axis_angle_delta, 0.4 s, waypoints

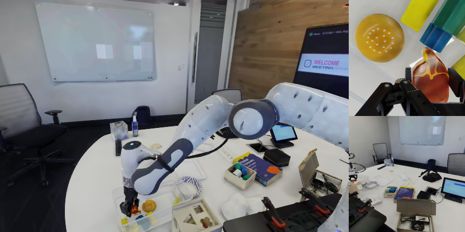R 432 591 37, 2 3 -100, -77 64 0, 54. Camera -165 592 720, 89 -28 -36, -28 -96 3

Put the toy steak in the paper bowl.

position: 3.1 -13.5 11.4; rotation: -0.02 0.00 1.00 6.5; gripper: 1.4
